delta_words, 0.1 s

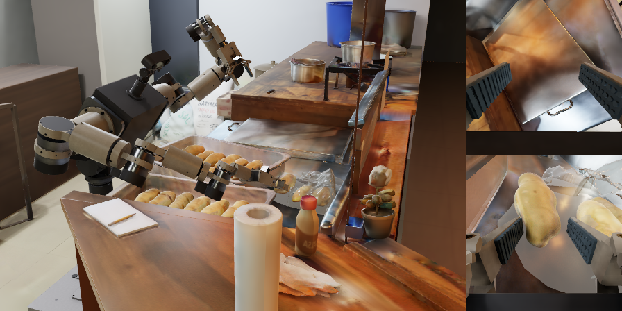R 165 734 1675, 61 50 62, 78 -22 -58, 53. L 55 468 2256, 52 84 -16, -74 35 -57, 76. Camera 763, 0 34 94, 100 0 0

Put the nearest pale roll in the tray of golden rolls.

R right 2 down 3 away 8 tipaway 0 close 5
